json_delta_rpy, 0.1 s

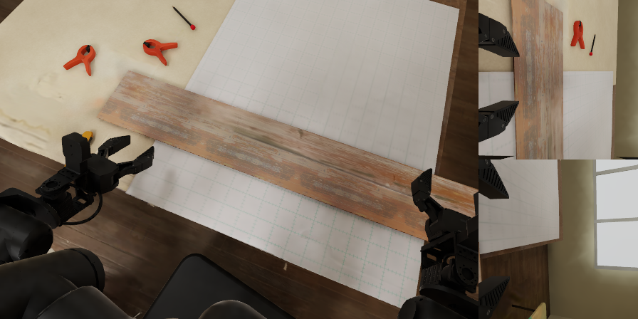R 591 -228 167, 96 14 -25, 14 -99 -1, 108. L 277 458 92, 83 9 -56, 13 -99 3, 70. Camera 142 56 792, 32 21 -92, 55 -84 0

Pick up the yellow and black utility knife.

{"left": {"position": {"x": -3.8, "y": 4.6, "z": -1.0}, "rotation": {"roll": 0.2, "pitch": 0.5, "yaw": 0.4}}}
